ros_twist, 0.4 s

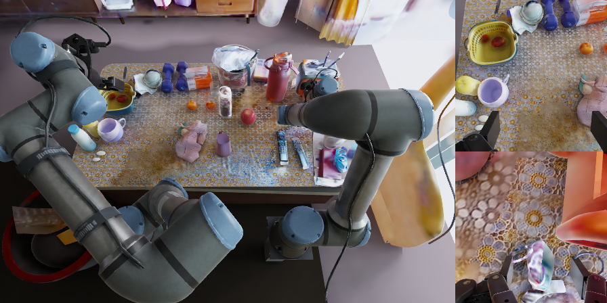R 584 -410 22, 32 3 -95, 10 -99 0, 60. L 375 337 418, 49 0 -87, -2 -100 -2, 88. Camera -183 -45 1019, 49 0 -87, 0 -100 0

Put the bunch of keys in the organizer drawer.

right_twist: {linear: {x: 0.001, y: 0.000, z: -0.002}, angular: {x: 0.02, y: 0.02, z: 0.00}}
right_gripper: {position: 0.018}
left_twist: {linear: {x: 0.000, y: 0.000, z: 0.000}, angular: {x: 0.00, y: 0.00, z: 0.00}}
left_gripper: {position: 0.088}
